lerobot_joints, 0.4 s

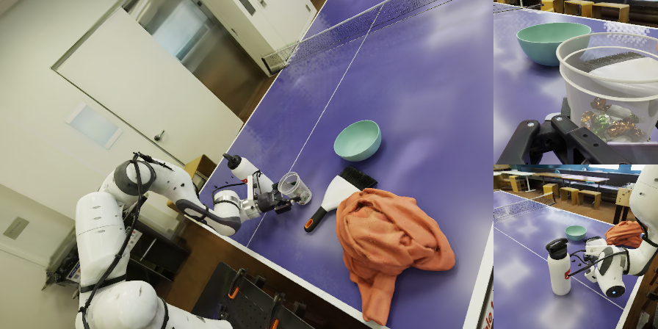R joints 35 54 -5 -116 -97 109 -12, 576 61 66, 66 -72 -22, -74 -67 -3, 77. Camera 249 -692 718, 30 84 -45, 50 -54 -68
{"j1.pos": 34.9, "j2.pos": 53.5, "j3.pos": -5.2, "j4.pos": -115.8, "j5.pos": -96.7, "j6.pos": 109.2, "j7.pos": -11.7, "grip.pos": 87}

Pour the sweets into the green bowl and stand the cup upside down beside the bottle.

{"j1.pos": 30.5, "j2.pos": 50.4, "j3.pos": -7.5, "j4.pos": -111.9, "j5.pos": -101.5, "j6.pos": 115.1, "j7.pos": -6.4, "grip.pos": 41}
